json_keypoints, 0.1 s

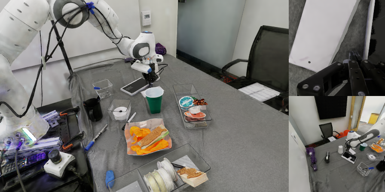R 686 138 17, 0 -1 -100, -33 95 -1, 0. Camera 264 -728 588, 32 76 -56, 90 -44 -8
{"arm": {"points": [685.4, 138.4, 137.2, 689.1, 128.3, 17.2, 682.6, 147.2, 17.1]}}

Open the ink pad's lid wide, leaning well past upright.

{"arm": {"points": [665.5, 141.9, 136.9, 668.8, 132.3, 16.9, 662.1, 151.2, 16.9]}}
